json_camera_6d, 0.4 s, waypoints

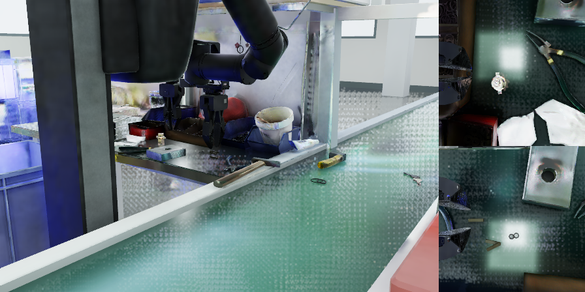R -18 -5 1368, -1 97 22, 58 -18 80, 28. L -176 -73 1590, -1 97 24, -79 -15 60, 9. Camera 364, 0 -97 -24
{"right": {"position": [-0.018, -0.005, 1.368], "rotation": [-0.814, -0.138, 0.564, 0.580, -0.176, 0.795], "gripper": 0.028}, "left": {"position": [-0.176, -0.073, 1.590], "rotation": [-0.617, 0.182, -0.766, -0.787, -0.154, 0.597], "gripper": 0.009}}

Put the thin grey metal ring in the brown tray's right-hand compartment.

{"right": {"position": [-0.018, -0.008, 1.369], "rotation": [-0.818, -0.136, 0.559, 0.575, -0.180, 0.798], "gripper": 0.035}, "left": {"position": [-0.175, -0.077, 1.589], "rotation": [-0.617, 0.186, -0.765, -0.787, -0.151, 0.598], "gripper": 0.000}}
